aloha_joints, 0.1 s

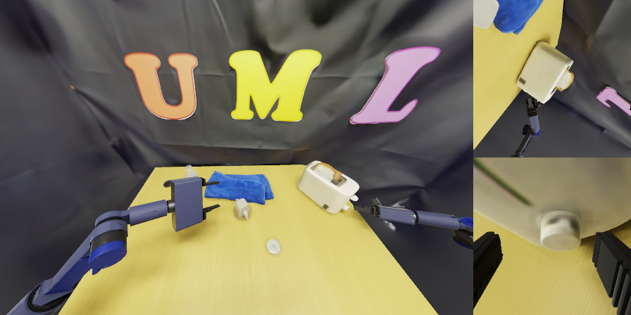R joints -38 37 94 -63 116 79 -49, 692 -565 73, 47 76 -45, 46 -65 -61, 46. L joints 12 79 -47 -107 -36 53 -117, 653 78 235, 53 -76 -37, 58 0 82, 82. Base. Camera 359 -1 650, 78 0 -63, 0 -100 0
[0.206, 1.383, -0.825, -1.867, -0.624, 0.921, -2.038, 0.99, -0.663, 0.650, 1.641, -1.106, 2.023, 1.384, -0.864, 0.56, 0.000, 0.000, 0.000]

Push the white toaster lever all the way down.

[0.206, 1.383, -0.825, -1.867, -0.624, 0.921, -2.038, 1.00, -0.794, 0.628, 1.734, -1.264, 2.032, 1.268, -0.891, 0.42, 0.000, 0.000, 0.000]
